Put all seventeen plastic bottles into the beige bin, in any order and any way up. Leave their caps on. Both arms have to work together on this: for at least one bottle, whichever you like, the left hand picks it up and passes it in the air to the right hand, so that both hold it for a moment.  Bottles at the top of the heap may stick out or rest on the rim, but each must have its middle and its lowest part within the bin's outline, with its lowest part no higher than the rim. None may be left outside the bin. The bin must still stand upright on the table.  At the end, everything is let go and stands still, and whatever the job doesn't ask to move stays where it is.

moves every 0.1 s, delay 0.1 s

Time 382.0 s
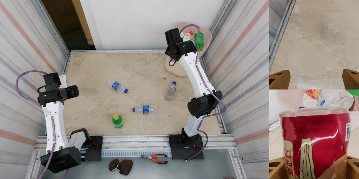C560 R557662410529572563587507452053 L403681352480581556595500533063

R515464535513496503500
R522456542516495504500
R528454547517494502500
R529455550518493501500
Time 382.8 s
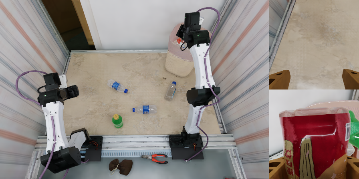C560 R572643432525556579590518459053 L403681352480581556595500533063

R515493547513494500500
R514499546512495500500
R511505545511495500500
R509510543510496500500
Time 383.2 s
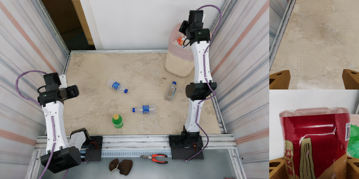C560 R577645445523551583591519463053 L403681352480581556595500533063

R507512539509496500500
R505519538508497500500
R505527538506497501500
R504524532505497501500
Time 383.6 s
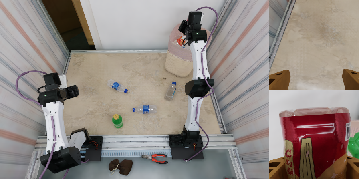C560 R579652455522547585592520465053 L403681352480581556595500533063

R504525530505498501500
R504526527504498501500
R503527526504498501500
R503528526503498501500
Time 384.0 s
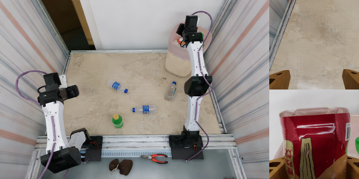C560 R579661461522548585592519466053 L403681352480581556595500533063

R504532521501498501500
R504532517499498501500
R504520511500498501524
R504509509502498501524
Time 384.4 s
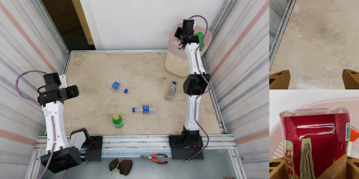C560 R578672465521551583592518466058 L403681352480581556595500533063

R504502507503499501514
R504501506503499501500
R505497497499498501500
R505493487496497501500
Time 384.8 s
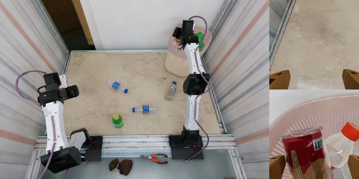C560 R578673465521551583592517466076 L403681352480581556595500533063

R502481475494495500508
R501466464494493498508
R499447450495490496513
R500442458500492497509
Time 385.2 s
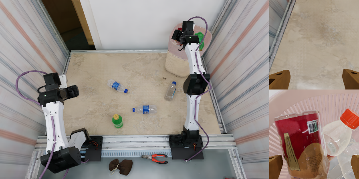C560 R578676460519559578594512468086 L403681352480581556595500533063

R499437451500491497505
R499447447497491495500
R499456440494489493500
R498456435493488492500
